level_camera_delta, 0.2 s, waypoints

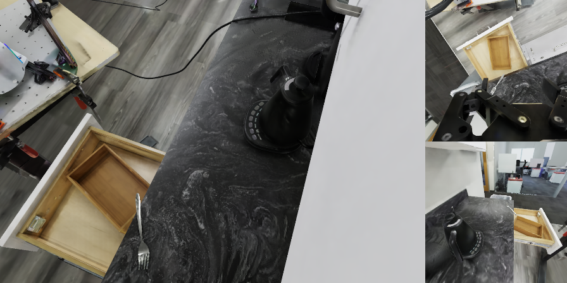R -327 233 423, -6 98 -20, 75 18 64, 88. Camera 714, -1 90 45, 100 1 0

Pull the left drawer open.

R505510500
